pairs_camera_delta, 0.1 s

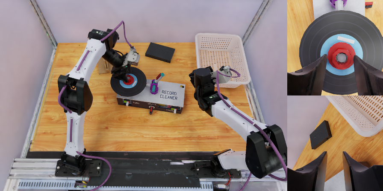R 250 -103 955, 29 -60 75, 55 74 38, 27. L -72 -92 968, 67 51 54, -23 84 -50, 47. Camera 974, 0 -50 -87

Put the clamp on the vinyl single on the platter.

R: position x=+0 y=+0 z=+0 rotation rx=-0.1 ry=+0.0 rz=-0.1 grip=+1 | L: position x=+0 y=-1 z=-2 rotation rx=+0.1 ry=+0.1 rz=+0.1 grip=+1
